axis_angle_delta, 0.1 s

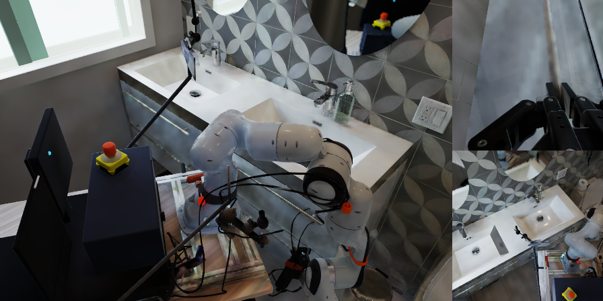R -76 -288 -357, 92 -10 -38, 29 -50 82, 13. Camera -777 182 802, 76 -20 -62, -25 -97 0

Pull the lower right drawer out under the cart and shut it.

rotation: 0.86 0.41 0.29 0.1; gripper: 3.0
